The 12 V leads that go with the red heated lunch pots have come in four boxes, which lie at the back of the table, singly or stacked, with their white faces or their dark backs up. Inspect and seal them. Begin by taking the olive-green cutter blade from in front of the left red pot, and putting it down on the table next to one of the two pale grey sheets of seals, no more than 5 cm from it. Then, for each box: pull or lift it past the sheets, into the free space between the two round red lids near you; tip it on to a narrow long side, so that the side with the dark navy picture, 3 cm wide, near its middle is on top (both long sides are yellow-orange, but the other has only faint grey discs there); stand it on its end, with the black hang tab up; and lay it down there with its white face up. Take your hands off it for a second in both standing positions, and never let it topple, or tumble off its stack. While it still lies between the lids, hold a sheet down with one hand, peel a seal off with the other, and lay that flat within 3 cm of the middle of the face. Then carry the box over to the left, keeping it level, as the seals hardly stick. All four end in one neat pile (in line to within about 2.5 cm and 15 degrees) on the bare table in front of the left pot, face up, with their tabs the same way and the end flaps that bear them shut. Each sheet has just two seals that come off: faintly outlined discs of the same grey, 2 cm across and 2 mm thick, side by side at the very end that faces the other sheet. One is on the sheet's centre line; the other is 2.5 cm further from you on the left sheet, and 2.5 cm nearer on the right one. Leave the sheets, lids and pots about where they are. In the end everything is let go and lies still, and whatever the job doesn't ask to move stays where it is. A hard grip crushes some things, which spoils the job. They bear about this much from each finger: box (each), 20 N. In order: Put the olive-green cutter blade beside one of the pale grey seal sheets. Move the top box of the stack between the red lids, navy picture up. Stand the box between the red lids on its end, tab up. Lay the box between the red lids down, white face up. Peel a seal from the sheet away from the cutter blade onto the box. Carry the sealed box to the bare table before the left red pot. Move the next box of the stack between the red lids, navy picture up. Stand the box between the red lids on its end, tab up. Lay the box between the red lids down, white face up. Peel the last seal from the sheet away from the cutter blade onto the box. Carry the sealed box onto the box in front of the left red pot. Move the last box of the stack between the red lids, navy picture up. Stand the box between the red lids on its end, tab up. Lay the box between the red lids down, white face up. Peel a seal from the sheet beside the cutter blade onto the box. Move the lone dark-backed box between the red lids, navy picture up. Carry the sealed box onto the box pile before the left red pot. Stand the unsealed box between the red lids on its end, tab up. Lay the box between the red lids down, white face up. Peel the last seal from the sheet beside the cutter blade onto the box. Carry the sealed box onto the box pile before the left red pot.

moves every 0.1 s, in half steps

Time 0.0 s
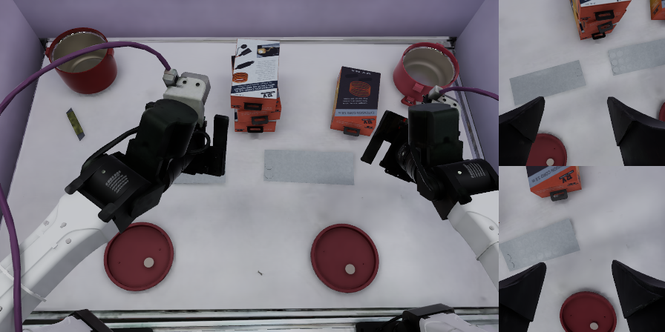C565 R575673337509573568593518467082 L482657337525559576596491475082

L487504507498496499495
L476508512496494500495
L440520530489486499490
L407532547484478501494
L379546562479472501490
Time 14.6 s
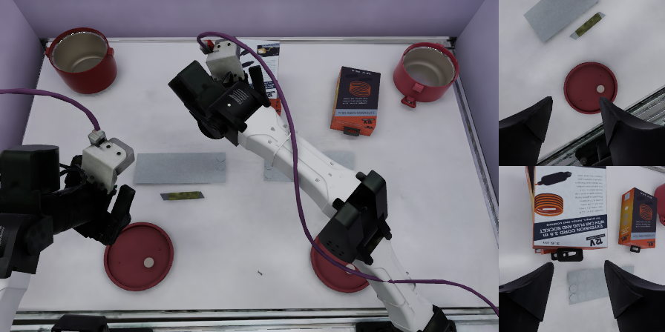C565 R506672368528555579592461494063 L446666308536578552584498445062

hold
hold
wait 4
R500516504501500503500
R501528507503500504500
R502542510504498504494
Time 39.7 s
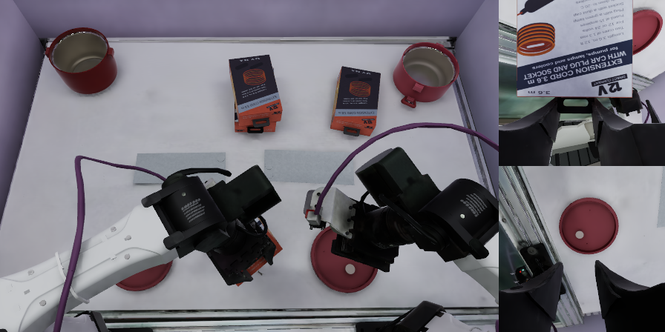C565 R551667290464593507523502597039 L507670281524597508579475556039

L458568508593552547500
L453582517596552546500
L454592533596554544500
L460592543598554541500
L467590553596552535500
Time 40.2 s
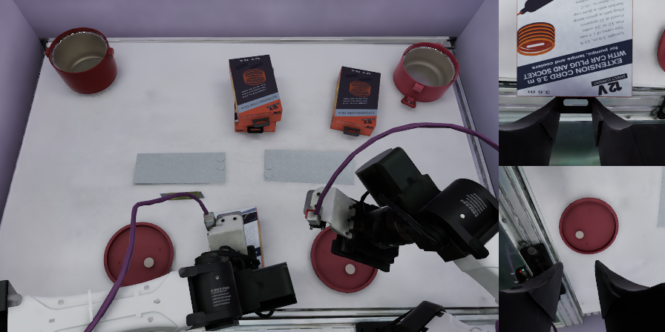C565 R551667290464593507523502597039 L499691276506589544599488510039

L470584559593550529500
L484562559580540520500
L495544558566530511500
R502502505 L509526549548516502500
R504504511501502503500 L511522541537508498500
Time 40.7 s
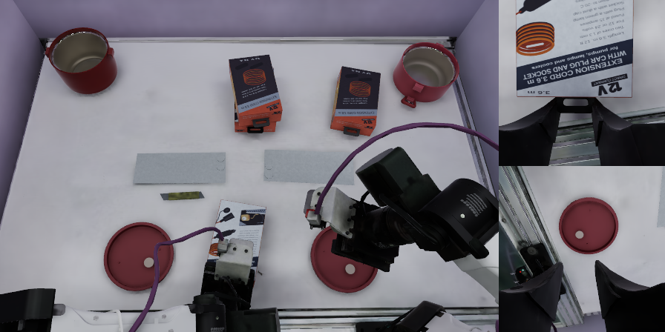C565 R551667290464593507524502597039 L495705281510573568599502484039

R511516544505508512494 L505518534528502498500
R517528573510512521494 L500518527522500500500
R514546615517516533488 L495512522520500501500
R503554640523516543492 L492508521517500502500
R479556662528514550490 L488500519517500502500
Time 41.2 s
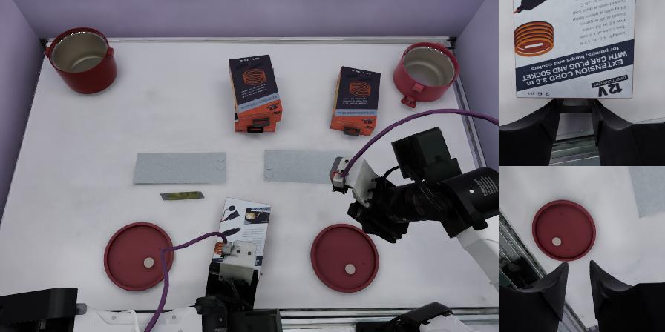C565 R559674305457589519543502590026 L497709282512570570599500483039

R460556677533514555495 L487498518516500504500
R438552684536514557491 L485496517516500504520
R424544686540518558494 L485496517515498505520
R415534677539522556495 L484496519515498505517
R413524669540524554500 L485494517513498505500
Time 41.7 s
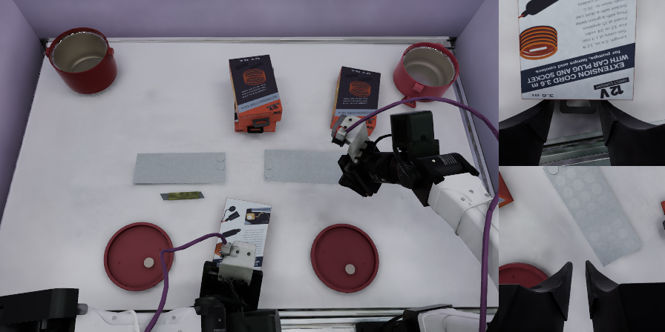C565 R553690335442572538557503582016 L497709283512568572599501483058

R422518637534518544500 L487490512512500504500
R428516607528510537500 L492484507508500502500
R443522572522502527500 L496452498
R456530547517498520500 L498424490
R467534526513496513500 L500398509496502498496
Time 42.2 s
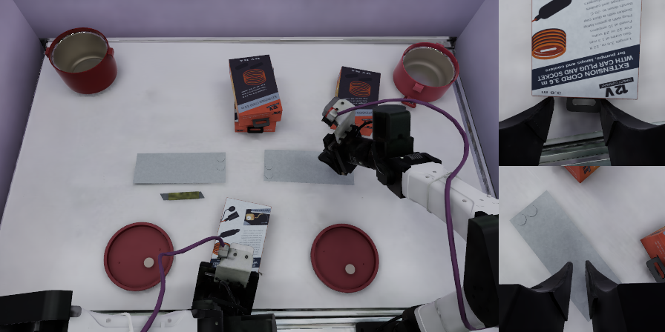C565 R546698351437560550564503577016 L494706283510566574598505481058

R470532514510494512500 L509382531491504495500
R473528504509494509500 L511396580480510499494
R476526503509494509500 L508420612470518507495
R479524496507492508500 L522446634459530511492
R483522494505492507500 L548460636453542508494
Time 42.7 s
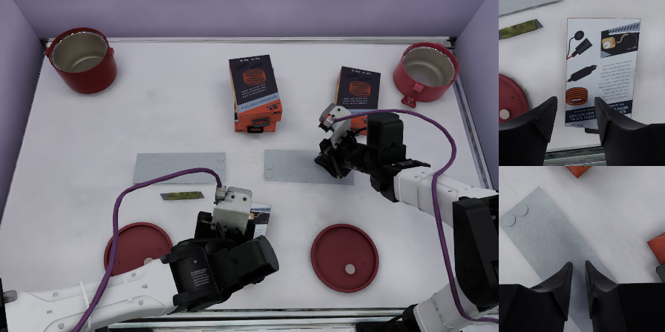C565 R546704352437558552564502576016 L493690303507574567598506483048

R486518488505492507500 L576478637451550504493
R490518484505492507500 L588494636450554502500
R494520481505494507500 L594508633451552500494
R497522483504494506500 L593518630450550497500
R496518487506494505500 L585524610454544497500
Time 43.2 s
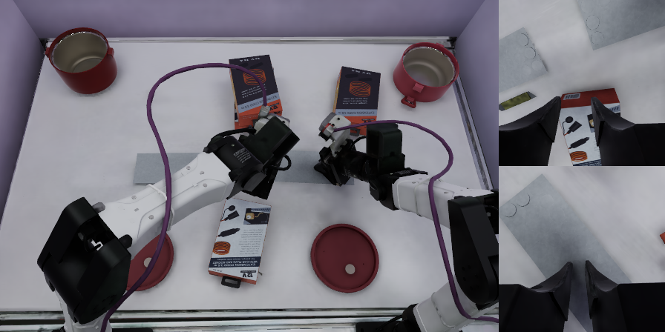C565 R546708349436557551564503577016 L506693333512588546593506464040

R495514488506492505500 L574528589457538496500
R496516487504494504500 L551534546467528494500
R496516487501494503500 L536536518474520494500
R496516487499494502500 L520530497481512493500
R496516487499494502500 L521518502488508489500
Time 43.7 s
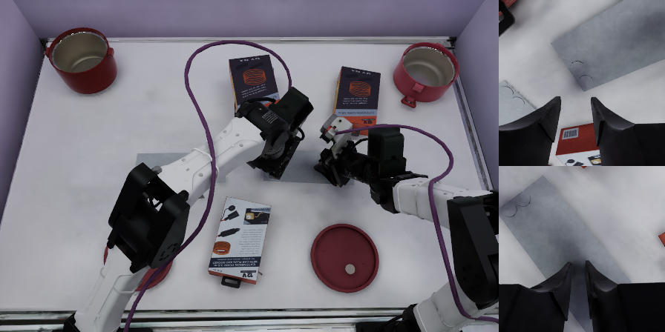C565 R546708349435555553563501577016 L515706345513595527587502450040

R496516487499494502500 L522500509494504486500
R495516488499494502500 L521486511496502485500
R495516488497494501500 L521478511499502484500
R496516489496496500500 L522476514499502484500
R499516488496498500500 L522476514499500484500
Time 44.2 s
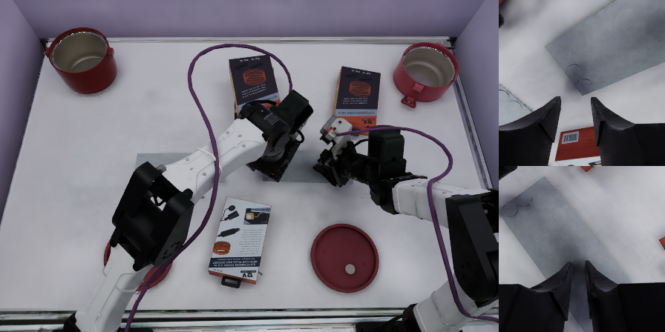C565 R545708349433553552562500579016 L515707345513596526586502449040

R502516487494500499500 L522476514499500484500
R502514487494500499500 L519480512498500486500
R502514487492500498500 L511488505498500490500
R504514488492500498500 L504498500496500494500
R504514488492500498500 L502502496
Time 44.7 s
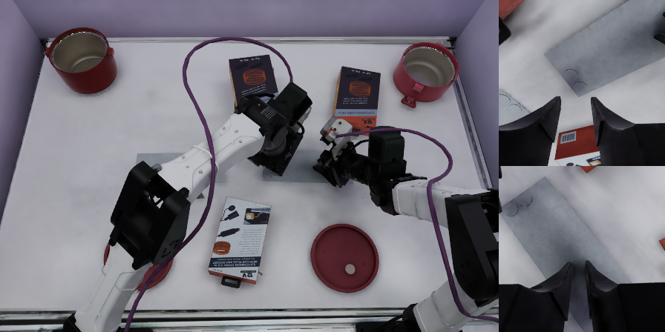C565 R545708349433552553561499579016 L517705347519595526586496449040

R504514488492502498500
R501514489492502498500
R504514488492502498500
R505514489492502498500
R505514489492502498500 L500506500
R504514488492502498500 L500512500
R504514488492502498500 L502522501
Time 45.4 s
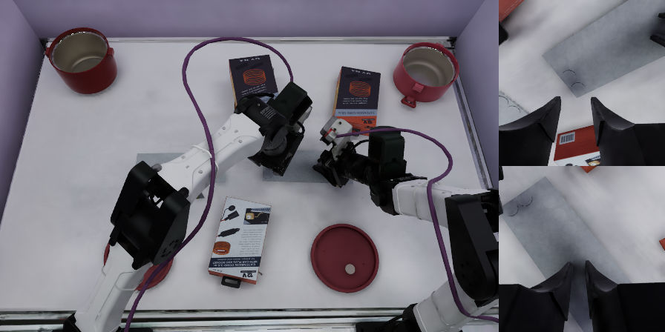C565 R545708349432552552561499579016 L518704347521594526586495449040

R504514488492502498500 L503534499
R504514488492502498500 L498544495
R504514488492502498500 L494550490
R505514489492502498500 L490544488497500505500
R505514489492502498500 L492536489
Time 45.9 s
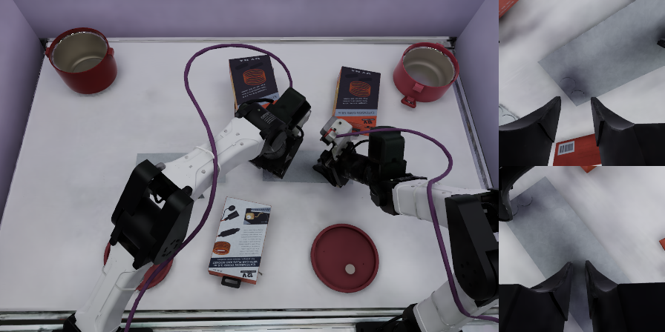C565 R545708349432552552561499579016 L518709347521594526586495449040

R504514488492502498500 L494530490
R503514490492502498500 L491530487
R504514488492502498500 L491526487
R505514489492502498500 L493522487
R505514489492502498500 L491522487
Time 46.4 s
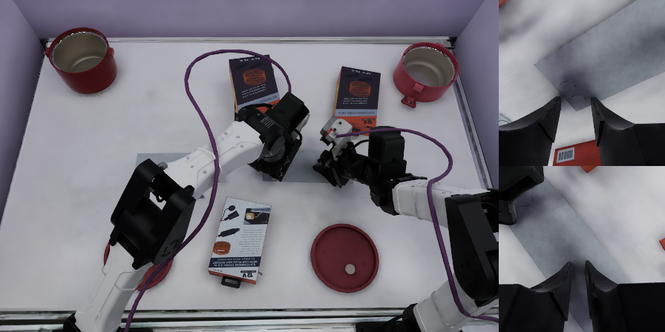C565 R545708349432552552561499579016 L518712347521594526586495449040

R504514488492502498500 L491522487
R503514490492502498500 L491522487
R504514488492502498500 L491522487
R505514489492502498500 L491522487
R505514489492502498500 L491522487
R504514488492502498500 L491522487
R503514490492502498500 L491522487
R504514488492502498500 L491522487496500504500
R505514489492502498500 L491522487496500504494
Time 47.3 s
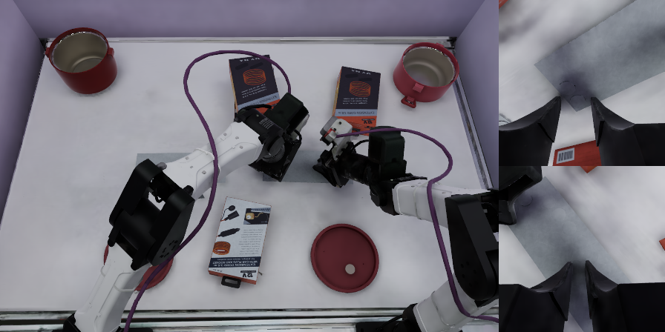C565 R545708349432552552561499579016 L518712347522594527586495449039

R505514489492502498500 L491522487496500504494
R504514488492502498500 L491522487497500505488
R503514490492502498500 L488522487496498507488
R504514488492502498500 L488522489496498507488
R505514489492502498500 L489522486496500507488
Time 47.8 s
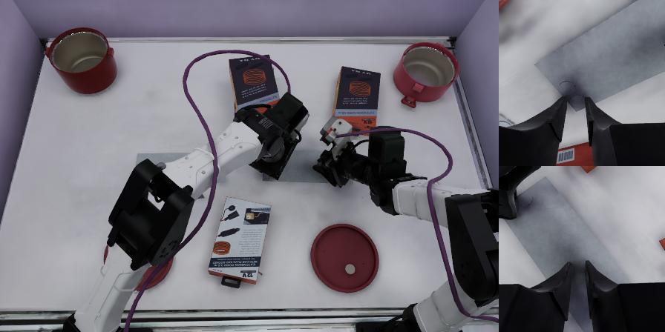C565 R545708349432552552561499579016 L518712347522594527586495449024

R505514491492502498500 L492522485496500504488
R504514488492502498500 L492522485496500504489
R503514490492502498500 L493524483496500504494
R503514490492502498500 L493522483496500504494
R505514491492502498500 L495518484496500504494
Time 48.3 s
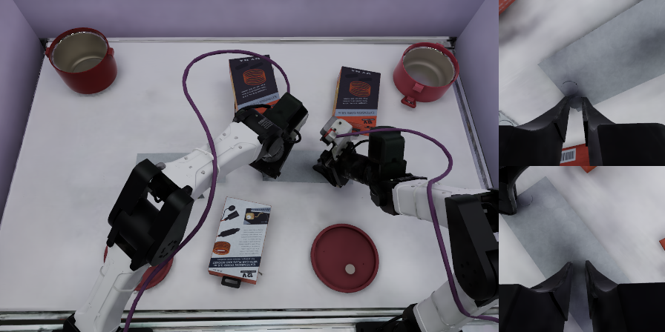C565 R545708349432552552561499579016 L517712347521594528586496449018

R505514491492502498500 L496514485494500504504
R505514489492502498500 L497506487494502504500
R504514488492502498500 L501498489494502504500
R503514490492502498500 L498488490496500504500
R503514490492502498500 L500478491496500504500
R505514489492502498500 L497462487496500504500
R505514489492502498500 L499448488
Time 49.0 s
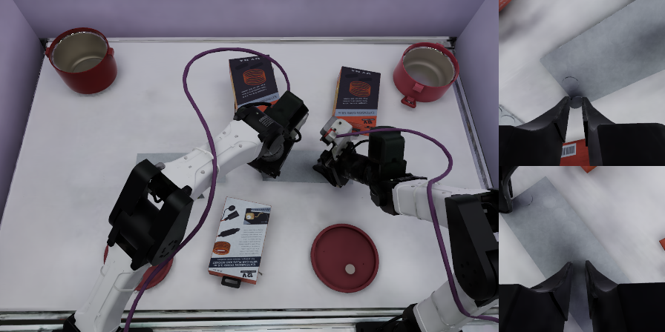C565 R545708349432552552561499579016 L517710347520594527586496449018

R505514489492502498500 L499454488
R503514490492502498500 L497462487
R503514490492502498500 L499468488
R503514490492502498500 L502468492
R505514489492502498500 L505468494
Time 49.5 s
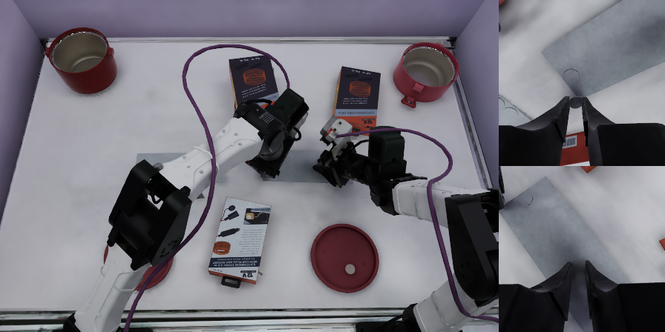C565 R545708349432552552561499579016 L516708346518595525586497449018

R505514489492502498500 L506468496
R505514489492502498500 L508468497
R503514490492502498500 L508468497
R503514490492502498500 L505470498
R503514490492502498500 L503476499
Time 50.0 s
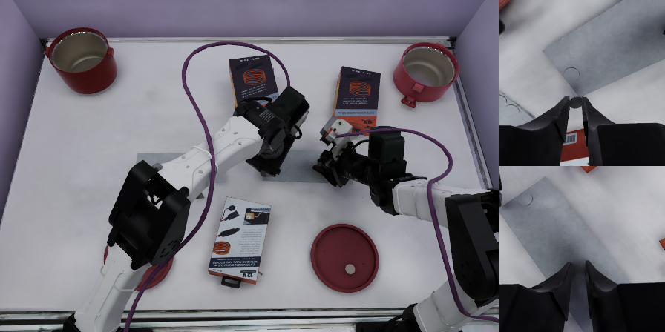C565 R545708349432552552561499579016 L516707346518595525586497450018

R505514489492502498500 L501480498
R505514489492502498500 L502482501
R505514489492502498500 L504482502
R503514490492502498500 L504484504
R503514490492502498500 L504490502
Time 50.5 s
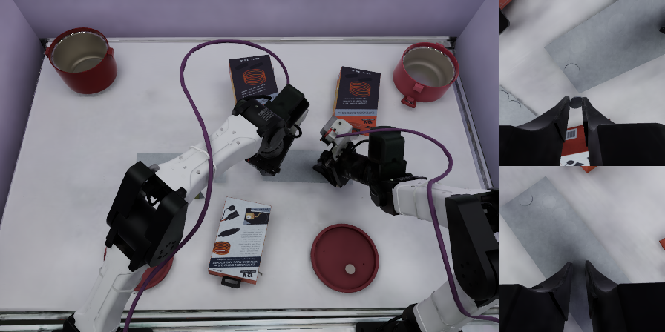C565 R545708349432552552561499579016 L516705346519595525586496450018

R503514490492502498500 L504498502
R505514489492502498500
R505514489492502498500 L500506500
R505514489492502498500 L500506500
R503514490492502498500 L500506500
R503514490492502498500 L500506500
R503514490492502498500 L500506500
R505514491492502498500 L500506500
R505514489492502498500 L500504500
R505514491492502498500 L500504500
R503514490492502498500 L500504500
R504514488492502498500 L500504500
R501508494492502498500 L497490496
R498504499492502498500 L495474493
R493494510492502498500 L486450475500504500500
R487484521492502498500 L479426458500508500500
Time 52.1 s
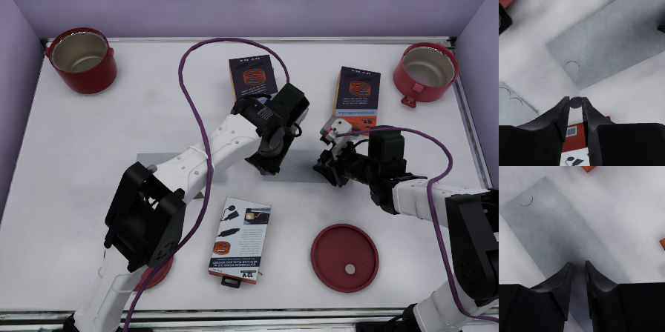C565 R545708349433553552561500579016 L516702345519595526586496450018

R488468523492502498500 L469412424502516501500
R486454522 L457416391501524503500
R488438519 L443450359498532508500
R489422521506504501500 L441478351497536510500
R474402529504514504519 L443514359497536510500
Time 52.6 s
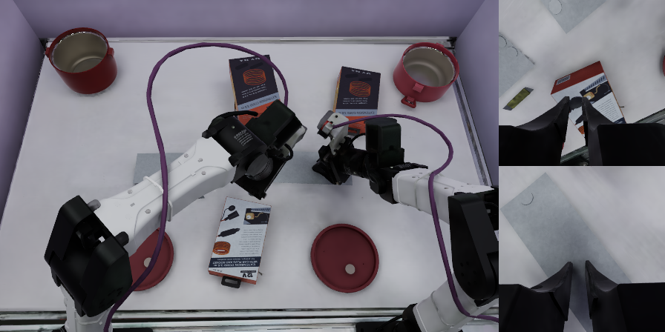C565 R545708348434559545561508579018 L508687324523594525578498438018

R457382541503526508519 L450536372499536506500
R421344563497548514529 L464542408500528504500
R396314582493568519517 L476542436501522503500
R379310589486588522524 L494528472503512499500
R377322588478602525513 L496524489500508500500
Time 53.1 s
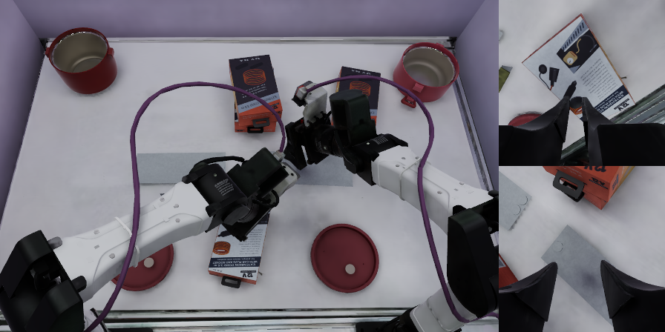C565 R526689354443564551577520560058 L502691308524595522569499428018

R400374577474600525509 L496518494
R425430565470592523500 L496514496
R462484553480572517500 L492516494
R482500549494552512500 L492516494
R490480546508534511500 L492516494
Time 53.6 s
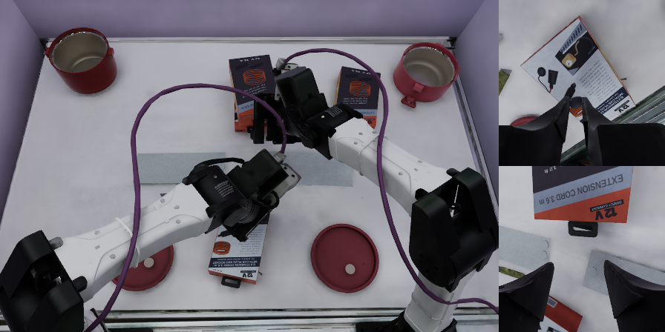C565 R515690360463576554593531520062 L503692308525594522568499427018

R486454549518522513500 L492512494
R482432549524516514500 L495506497
R478424547526512515500 L498504499
R478422547527510514500
R479422546527508514500
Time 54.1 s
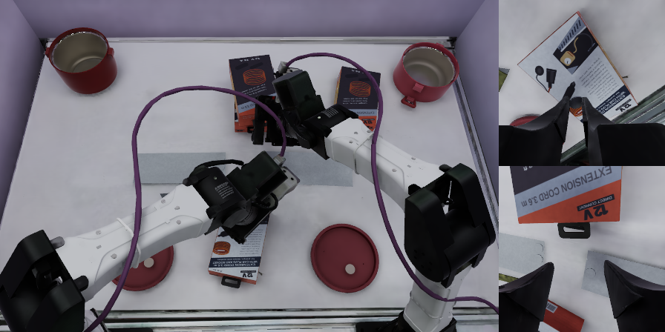C565 R515693360466577554594531514062 L502693307524595521567499426018

R479422546527508514500
R479422546527508514500
R479426546527508514500
R481434537523504512500
R486450524518502509500
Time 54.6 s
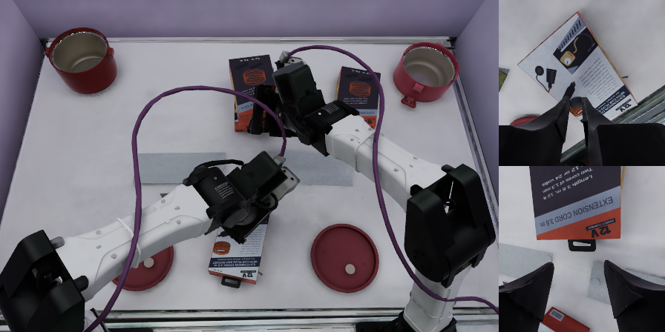C565 R514687365466571561593533514062 L502693307524595521567499426018

R491468509511500505500
R495478502507500504500
R499482497
R502488496
R503496495
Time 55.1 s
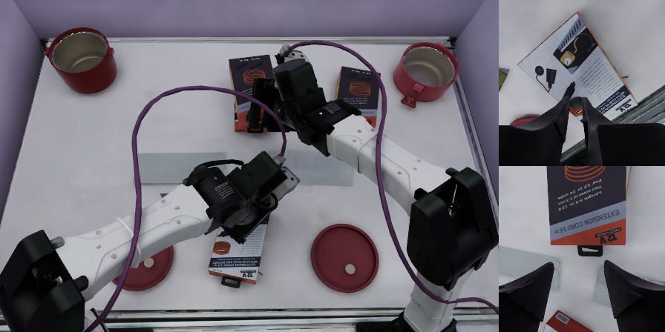C565 R512683366464567565592535515062 L502693307524595521567499426018

R503506495
R504516496
R503516495
R503516495
R503516495
R503516495
R503516495
R503514495
R504512497
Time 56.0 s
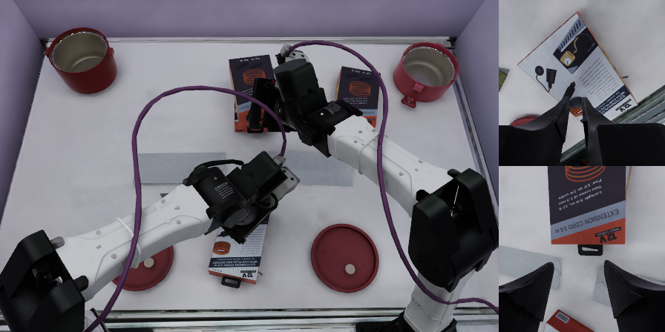C565 R512682366464567565592535515062 L502693307524595521567499426018

R501510498
R501508498
R501508498 L502508496
R501508498 L504516493
R501508498 L505530489
R501508498 L509538487
R501508498 L510538489
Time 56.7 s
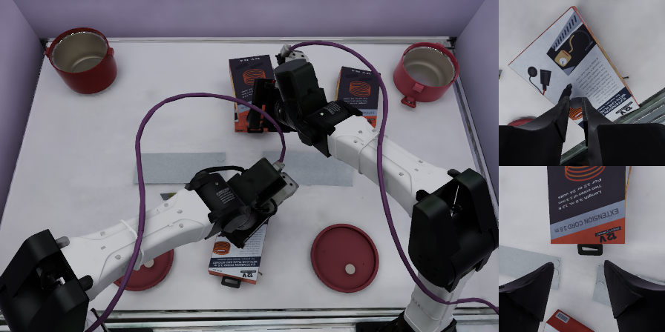C565 R512683366464567565592535515062 L502696306524595520567499426018

R501506498 L511534496
R501506498 L511522501
R500506500 L510512503
R500504500 L508506502503498499508
L506504501
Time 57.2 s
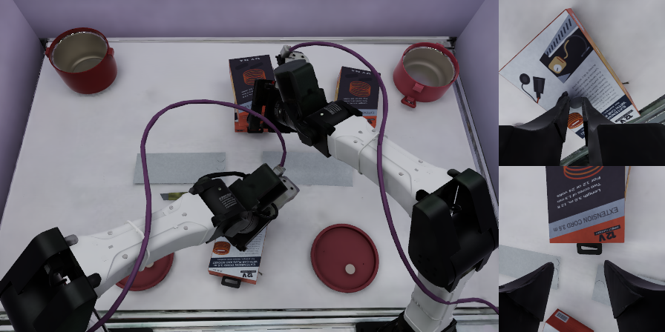C565 R513683366464568564593535515062 L503699305525595520567498426018

L503506499502500501514
L501506498502500501512
L500504500502500501509
L498504499
L500492500
